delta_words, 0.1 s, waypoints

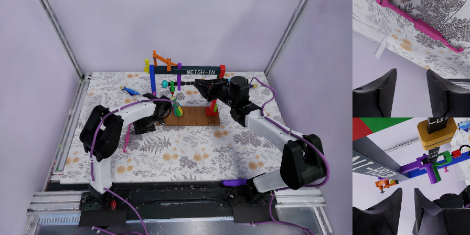R 107 607 599, -58 20 79, -11 94 -32, 19. L -190 801 495, -49 84 23, 30 41 -86, 44. Camera 899, 2 82 57, 100 -2 0

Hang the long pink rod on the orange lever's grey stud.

R right 0 tipaway 1 close 1 L left 12 down 18 near 12 tipnear 1 ccw 17 tipright 11 close 1
